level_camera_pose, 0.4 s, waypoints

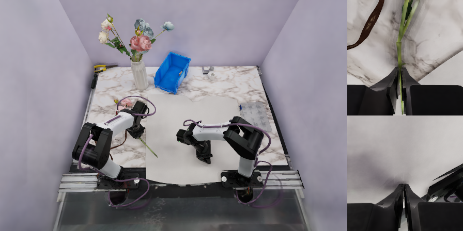R 192 955 265, 46 89 -6, 88 -46 -5, 0. L -190 948 401, -20 96 19, 72 1 69, 2. Camera 970, 1 87 49, 100 -1 0
R548739316546589494588454495000 L453737350480596519572501569002

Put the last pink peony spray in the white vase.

R543735318538592496592462493000 L449738350471594518566506575000
